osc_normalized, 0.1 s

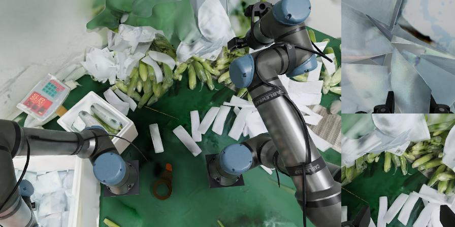R 376 -304 680, 49 1 -87, 2 -100 0, 87. L -100 718 173, 4 6 -100, -19 98 5, 41. Camera -195 13 1270, 46 -2 -89, -7 -100 -1

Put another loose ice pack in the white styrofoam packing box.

[0.000, 0.000, 0.000, 0.000, 0.000, 0.000, -1.00, 0.002, -0.007, 0.030, 0.000, 0.000, 0.000, 0.97]
